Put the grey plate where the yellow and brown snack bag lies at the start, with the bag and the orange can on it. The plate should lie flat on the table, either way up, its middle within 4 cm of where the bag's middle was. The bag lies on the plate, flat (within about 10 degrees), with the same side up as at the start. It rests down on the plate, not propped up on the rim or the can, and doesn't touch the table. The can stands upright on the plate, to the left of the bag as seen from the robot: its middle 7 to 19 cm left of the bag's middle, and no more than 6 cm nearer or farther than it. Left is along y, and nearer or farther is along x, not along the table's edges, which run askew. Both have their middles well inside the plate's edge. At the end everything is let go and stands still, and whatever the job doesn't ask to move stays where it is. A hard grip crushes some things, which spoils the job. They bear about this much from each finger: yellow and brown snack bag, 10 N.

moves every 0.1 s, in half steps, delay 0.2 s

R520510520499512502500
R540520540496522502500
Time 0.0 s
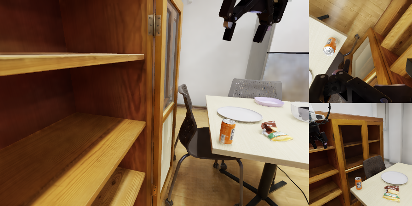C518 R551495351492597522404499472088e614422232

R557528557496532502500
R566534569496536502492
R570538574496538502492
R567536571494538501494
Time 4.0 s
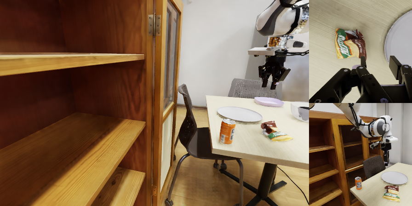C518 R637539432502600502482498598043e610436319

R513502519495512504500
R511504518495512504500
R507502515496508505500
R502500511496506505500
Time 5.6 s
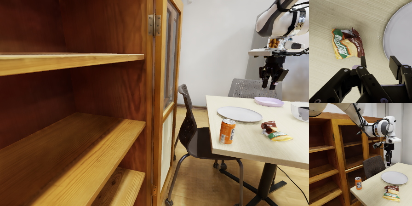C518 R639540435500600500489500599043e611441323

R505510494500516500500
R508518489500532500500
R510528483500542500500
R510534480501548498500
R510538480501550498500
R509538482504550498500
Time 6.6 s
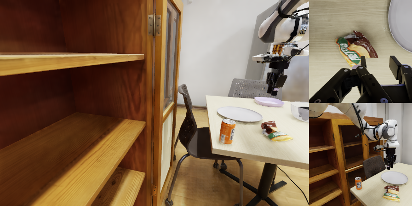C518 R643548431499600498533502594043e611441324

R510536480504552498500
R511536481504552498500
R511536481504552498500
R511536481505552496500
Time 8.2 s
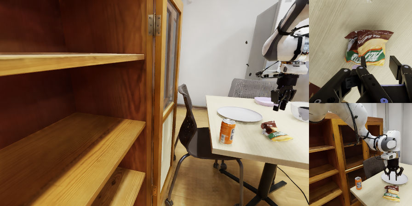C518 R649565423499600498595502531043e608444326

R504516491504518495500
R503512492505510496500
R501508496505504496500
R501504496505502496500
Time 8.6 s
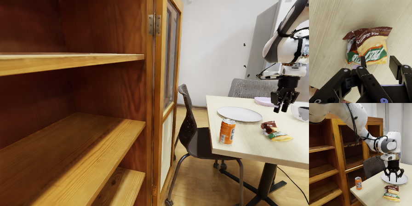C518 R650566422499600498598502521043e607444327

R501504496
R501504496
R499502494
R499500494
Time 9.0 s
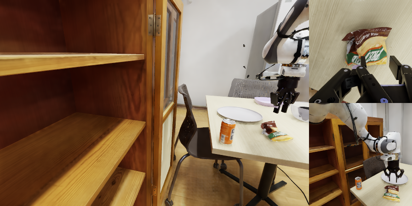C518 R650567422500600499598500520043e607444327

R499496494
R498492496
R498492496
R497492498
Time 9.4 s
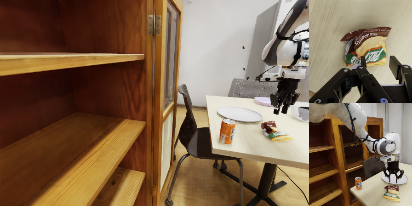C518 R650568421501600500598499520043e606444327

R497494498
hold
hold
hold
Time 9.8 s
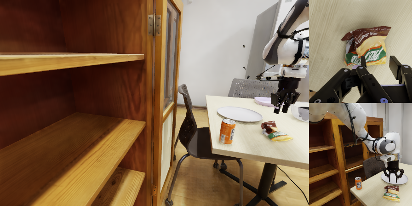C518 R650567421501600500598499520043e606443326

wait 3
R499522519
R497544538
R497562552
R501574563
R508570560
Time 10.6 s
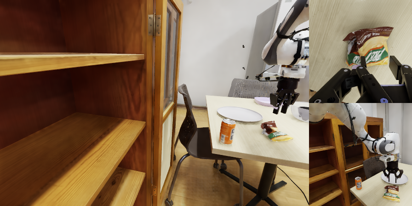C518 R648569422500600500598500520043e606445327

R513568549
R513560539
R514550532
R511542528
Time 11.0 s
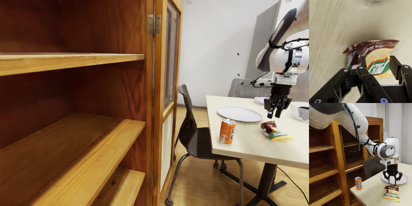C518 R648577426500600499598500521043e606451332

R509536524
R508534523
R508530523
R509532522
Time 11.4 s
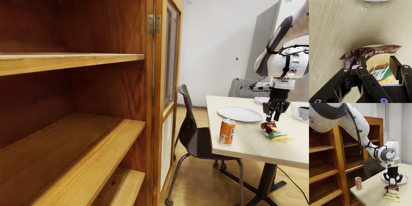C518 R648581427500600499598500520043e606455334

R509532522
R509532522
R509528522
R509524522
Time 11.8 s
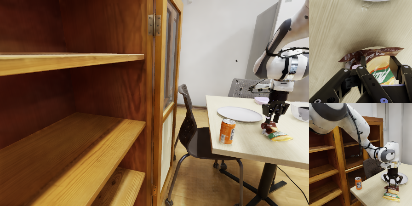C518 R648583427500600499598500520043e607456335

R507520520
R509520519
R508518516
R507518510
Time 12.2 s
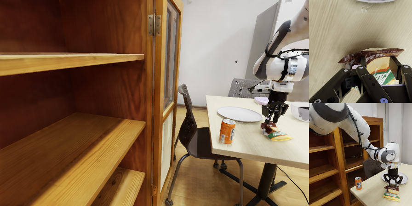C518 R648584429500600500598500520043e607457335

R504516505
R503514500
R501510498
R500506497
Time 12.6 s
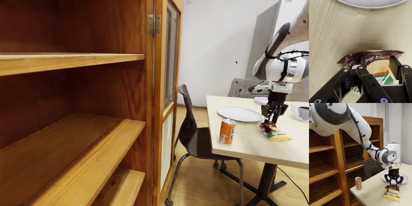C518 R649586430500600500598500520043e608459336

hold
R501500496
R501500496
R501500496
R501500496
R501500496
R501500496
R501500496
R501500496
R501500496
R498502503496500499500
R497502510491500498500
R495504514487500498500
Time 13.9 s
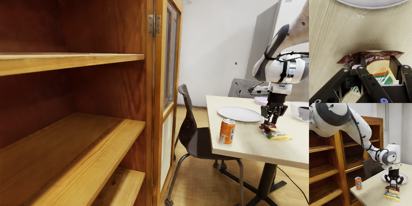C518 R649586431500600500598500520043e608460337

R495504514482500497500
R497504510484500495500
R498504509482498494500
R501504508482498494500
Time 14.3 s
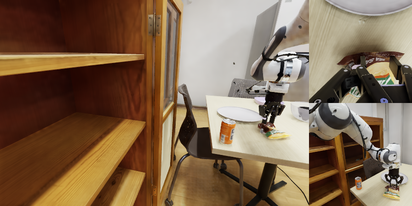C518 R648587434500600496598501520043e608464339

R502502507482500494500
R504502501486500495500
R505500496489500495500
R508498493492500494500
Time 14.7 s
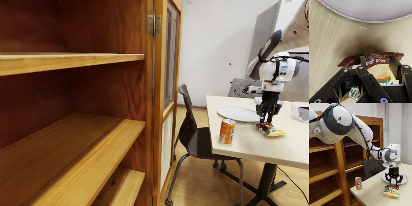C518 R647587436500600491598502520043e609469340

R507498490492500494500
R505498489494500495500
R507498488494500495500
R507498488494500495500
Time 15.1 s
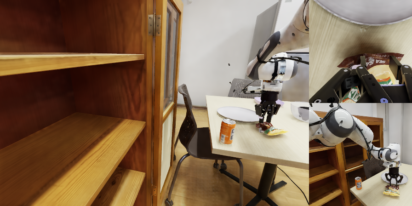C518 R647587437500600491598502520043e609470341

R507498488494500495500
R507498488494500495500
R507498488494500495500
R507498488494500495500
R507498488494500495500
R507498488494500495500
R510498470494500495500
R513496452494500495500
R518496439494494495500
R520496425494488495500
R519496420494470495500
R518498419492456494500
R514498421492446494500
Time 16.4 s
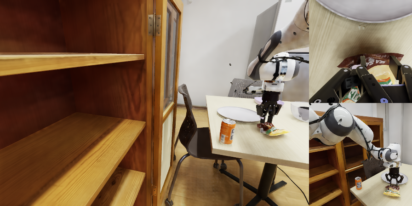C518 R649587435501600492597501524043e609468340

R510498423492442494500
R510498425492442497500
R513498425492440497500
R514498426492440497500
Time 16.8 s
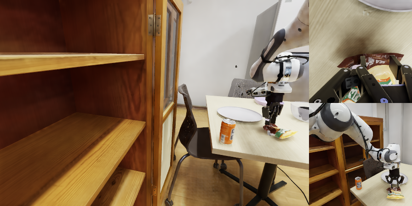C518 R651587431505600493588499548043e609464338

R516498427491440498500
R519498430491440498500
R520498433491440498500
R522498437494440498500
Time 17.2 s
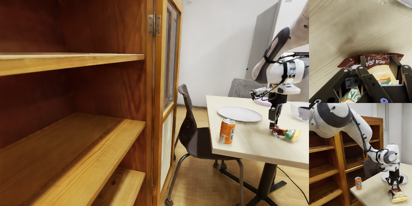C518 R653587427508599494571498570043e609460337

R522498437494440498500
R522498439494440498500
R524498441493440500500
R524498443493440500500
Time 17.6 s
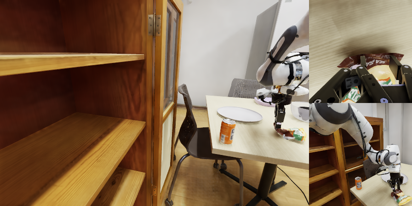C518 R656587425511599497549498587043e612457335

R525498446494438498500
R526498452494438498500
R524498453494438498500
R524498458494438498500
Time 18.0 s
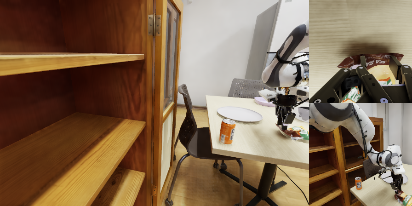C518 R660587423511599500522498597043e615455333

R524498458494438498500
R523498462494442498500
R519498464494446498500
R515498466495454496500
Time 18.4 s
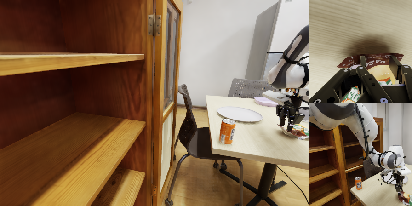C518 R664587422511599503495498600043e619454332

R514498468495456496500
R513498469495454496500
R511496471494456498500
R507496470494468498500
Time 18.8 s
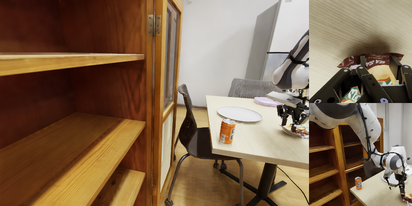C518 R667587422511599505475498597043e623454331

R503496470495480496500
R500496470495486496500
R497496470495488496500
R497496470495490496500
